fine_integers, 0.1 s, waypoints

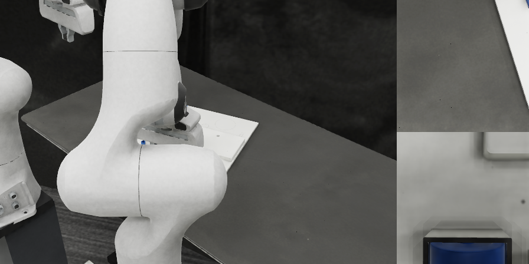R 363 69 35, 0 -1 -100, 29 -96 1, 43. L 326 400 290, -5 1 -100, -2 -100 -1, 0. Camera -382 -705 840, 62 55 -57, 66 -75 0
36262,6921,3463,31021,4532,64,4327,32551,39991,28981,-31303,294,757,0

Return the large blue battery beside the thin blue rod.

36303,6934,3444,31077,4600,15,4554,32583,39936,28989,-31332,145,880,0
